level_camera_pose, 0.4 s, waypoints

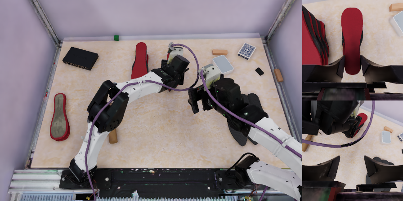R 160 760 442, -39 50 77, 89 -2 46, 87. L 69 876 614, 12 63 76, 99 0 -16, 53. Camera 956, -3 87 49, 100 3 0
R540690360461550577589498546087 L517719404512563576599500484053

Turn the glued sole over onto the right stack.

R541690360464552577590500543088 L517714406511559580599501486030
